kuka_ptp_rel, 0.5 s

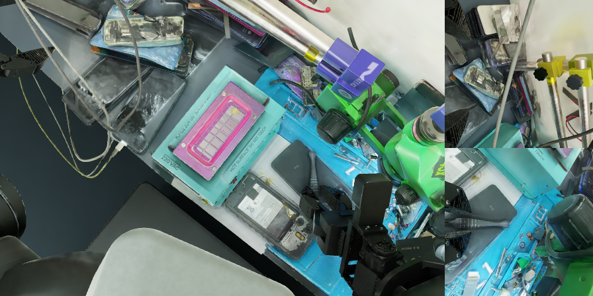R joints -24 -51 51 -121 -75 50 -21, 348 -60 20, 31 50 -81, 64 -74 -20, 22. L joints 33 8 61 -139 2 44 -76, 268 450 186, 76 -30 -58, -37 -93 0, 92. Camera 172 15 1073, 12 10 -99, 62 -79 0

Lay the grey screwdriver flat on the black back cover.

R: PTP_REL {A1 0.49, A2 -6.21, A3 -4.33, A4 -8.16, A5 -9.33, A6 1.46, A7 -4.94}
R: GRIP(22.6)
